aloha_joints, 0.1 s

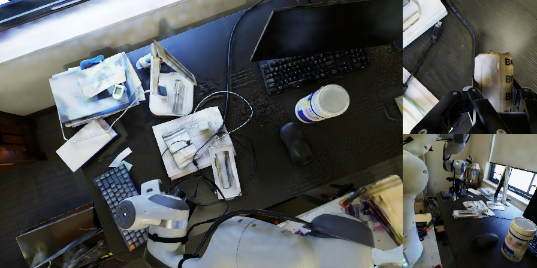R joints 39 45 16 -91 -12 115 21, 362 476 69, -22 -26 -94, -64 76 -6, 42. Camera 498 333 1048, 8 -3 -100, -39 -92 0
[0.675, 0.787, 0.285, -1.594, -0.209, 2.007, 0.368, 0.48]

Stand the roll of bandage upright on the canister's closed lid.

[0.676, 0.453, 0.195, -1.989, -0.297, 2.126, 0.669, 0.01]
